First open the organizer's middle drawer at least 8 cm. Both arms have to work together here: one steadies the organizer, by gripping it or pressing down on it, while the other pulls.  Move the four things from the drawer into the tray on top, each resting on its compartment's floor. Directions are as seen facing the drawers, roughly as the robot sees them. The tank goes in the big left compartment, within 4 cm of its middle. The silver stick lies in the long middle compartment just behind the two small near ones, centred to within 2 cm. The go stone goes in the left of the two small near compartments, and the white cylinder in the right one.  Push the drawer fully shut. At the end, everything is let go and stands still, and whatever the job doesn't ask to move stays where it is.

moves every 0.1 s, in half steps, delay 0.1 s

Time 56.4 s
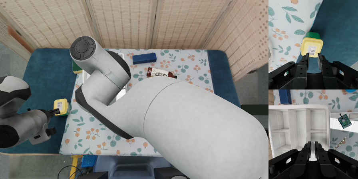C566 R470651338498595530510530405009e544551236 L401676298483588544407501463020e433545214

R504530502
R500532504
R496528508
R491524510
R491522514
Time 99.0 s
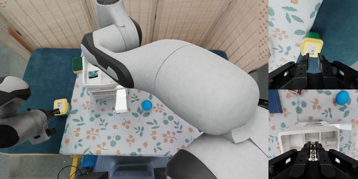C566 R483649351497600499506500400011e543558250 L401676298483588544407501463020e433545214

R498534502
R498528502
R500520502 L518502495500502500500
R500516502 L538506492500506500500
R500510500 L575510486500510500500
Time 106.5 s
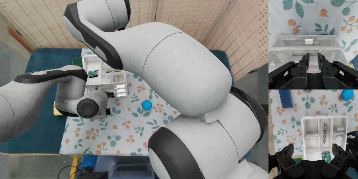C566 R474636363497600499506500400085e538566260 L462687328494586551401500489020e429552234

L504506500
L504496498
L504492498
L502490498
L502490492
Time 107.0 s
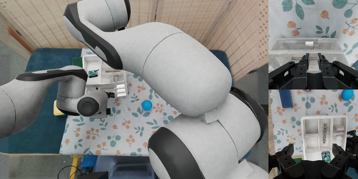C566 R474636363497600499506500400085e538566260 L462690329495587549401501489020e427554237

L501490488
L501490478
L500490470
L497484448502500502510
L494480426502498502510
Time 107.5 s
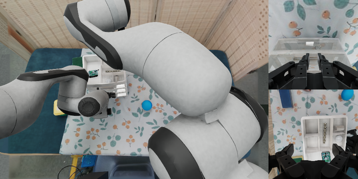C566 R474636363497600499506500400085e538566260 L463690328496587549400501490021e429553235

L483466411502498500540
L473452402504498500537
L465450412504498502540
L458452424504496504540
L461466442502496504527
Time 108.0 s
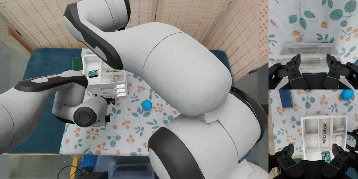C566 R474636363497600499506500400085e538566260 L463685318497587550400501492064e433549228

L470480456500494502514
L480492465498494500500
L486500471498494498500
L488502471
L487502473
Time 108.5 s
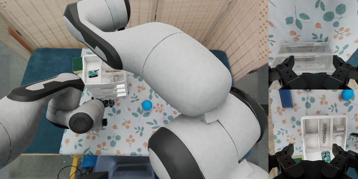C566 R474636363497600499506500400085e538566260 L460682315495586551400499491084e438547220

L487500475
L489496483
L492494492
L498494498
L502496502
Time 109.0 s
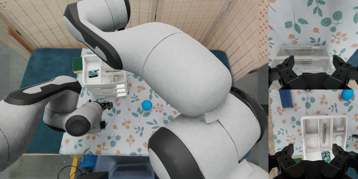C566 R474636363497600499506500400085e538566260 L458682312495587550401501489084e438546219

L506500502
L506502502
L504504502
L502502504
L502502504
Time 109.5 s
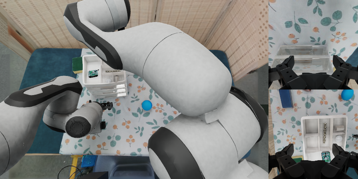C566 R474636363497600499506500400085e538566260 L459682311495586550401500489084e439546218

L502502504
L502502504
L502502504
L502502504
L502502504
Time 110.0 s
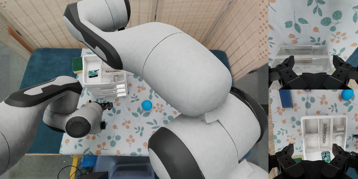C566 R474636363497600499506500400085e538566260 L459682311495586550401500489084e439546218

L502502504
L502502504
L502502504
L502502504
L502502504
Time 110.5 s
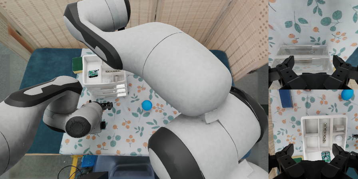C566 R474636363497600499506500400085e538566260 L459682312495586551401500489084e439546218

L502504502
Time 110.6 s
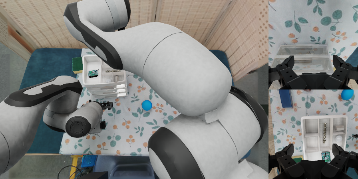C566 R474636363497600499506500400085e538566260 L459681312495586551401500489084e439546218

done
